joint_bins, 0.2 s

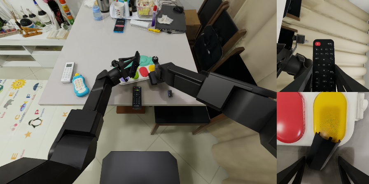R joints -45 15 73 -59 -59 -24 48, 642 -86 21, 34 12 -93, 32 -95 0, 60. L joints 21 -1 -6 57 117 -4 -62, 631 35 181, 46 -84 28, 16 39 91, 39. Torso joints 14. Base. Camera 219 25 611, 50 -1 -87, 0 -100 1

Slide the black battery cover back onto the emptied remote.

128 129 128 127 128 127 128 158 128 128 128 128 128 128 128 0 128 128 128 128
